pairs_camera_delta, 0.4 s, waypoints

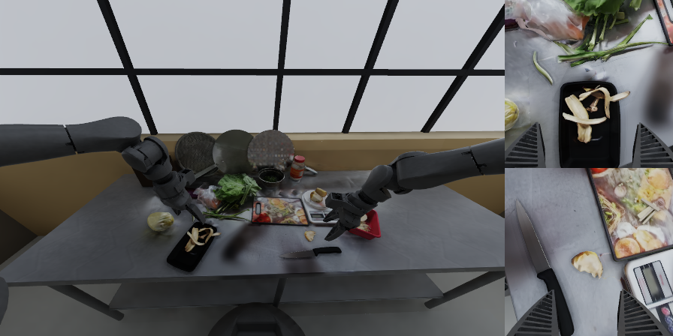R 338 276 638, -21 73 65, 30 -59 75, 81. L -264 210 604, 6 75 66, 94 18 -29, 119. Base. Camera 672, 0 -84 -54

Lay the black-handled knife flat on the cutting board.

R: position x=-13 y=+22 z=-36 rotation rx=-4.6 ry=-16.2 rz=-14.4 grip=+2 | L: rotation rx=-0.1 ry=+0.0 rz=-0.1 | base forward=+0 left=+0 turn_left=+0.0
